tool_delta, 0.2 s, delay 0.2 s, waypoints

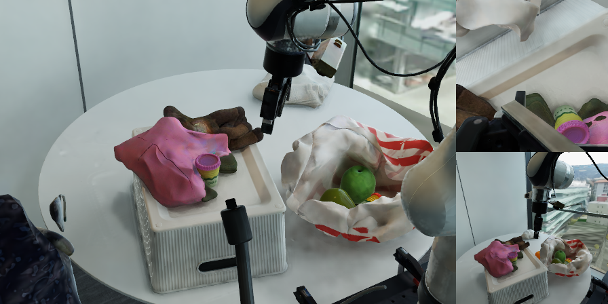R 85 721 1127, -14 99 -6, -28 -9 -95, 75. Camera 1017, 0 57 82, 100 0 0

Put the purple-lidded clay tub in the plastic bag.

R433515514506507489499
